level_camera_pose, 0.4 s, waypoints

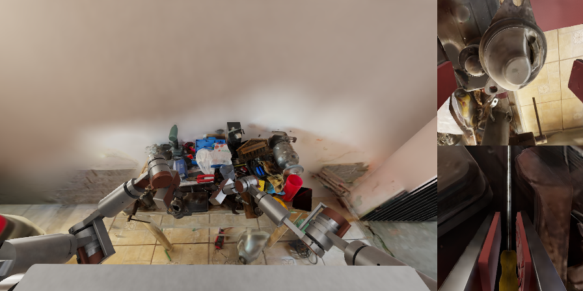R -41 862 481, -48 82 32, 55 -1 84, 10. L -228 708 359, 0 100 1, -20 1 -98, 83. Base. Camera 881, 0 68 73, 100 1 0
R490715370452582532555499584010 L443677340500600501480501402083 B500500500

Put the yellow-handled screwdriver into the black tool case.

R489716371452582532555499584000 L443677340500600501480501402084
